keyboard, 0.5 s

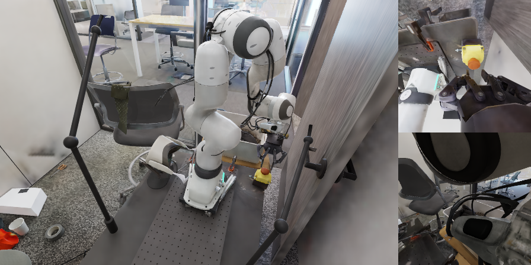R 327 696 646, -24 84 -49, 91 1 -42, 42. Camera 926, 0 61 79, 100 -1 0

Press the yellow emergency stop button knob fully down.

> a1 f1 x42
